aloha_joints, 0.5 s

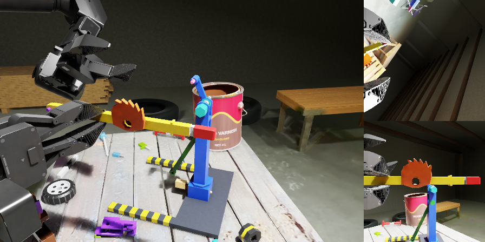R joints 106 -78 -65 -142 -146 -3 31, 360 -160 286, 69 72 0, 0 0 -100, 16. L joints 88 148 37 -131 82 -79 31, 400 -69 367, 67 -71 23, -63 -38 68, 64. Camera 424 -588 467, 16 90 -41, 99 -17 0
[1.534, 2.576, 0.652, -2.294, 1.429, -1.376, 0.532, 0.69, 1.850, -1.366, -1.137, -2.480, -2.544, -0.047, 0.542, 0.17]

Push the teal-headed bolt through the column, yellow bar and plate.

[1.550, 2.607, 0.614, -2.295, 1.469, -1.424, 0.553, 0.69, 1.850, -1.366, -1.137, -2.480, -2.544, -0.047, 0.542, 0.00]
